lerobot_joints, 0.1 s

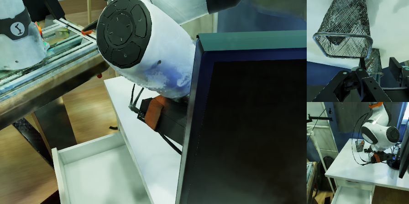R joints 5 28 -1 -120 69 131 -142, 564 172 147, 6 71 -70, -100 1 -7, 44. Camera 717 -219 501, -48 55 -68, 75 66 0
{"j1.pos": 4.9, "j2.pos": 28.3, "j3.pos": -1.1, "j4.pos": -120.0, "j5.pos": 69.1, "j6.pos": 130.8, "j7.pos": -142.1, "grip.pos": 50}

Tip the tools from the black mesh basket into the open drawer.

{"j1.pos": 5.8, "j2.pos": 34.0, "j3.pos": 0.8, "j4.pos": -116.6, "j5.pos": 73.8, "j6.pos": 134.9, "j7.pos": -146.4, "grip.pos": 42}
